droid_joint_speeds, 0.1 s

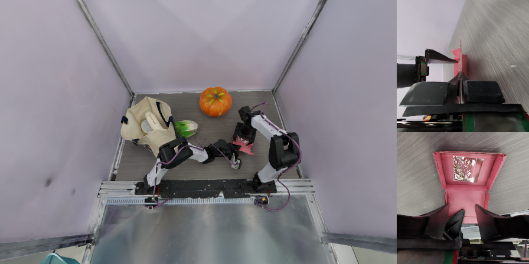R joints 13 93 65 -57 4 35, 263 -237 69, 9 -4 -100, -38 -93 1, 69. L joints -65 124 63 43 15 70, 223 -219 62, 14 -94 -30, -46 21 -86, 1. Camera -170 16 951, 50 2 -87, -1 -100 -3

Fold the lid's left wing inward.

[0.00, -0.01, -0.02, 0.01, 0.00, 0.01, 0.20, 0.00, 0.00, 0.00, 0.00, 0.00, 0.00, 1.00]
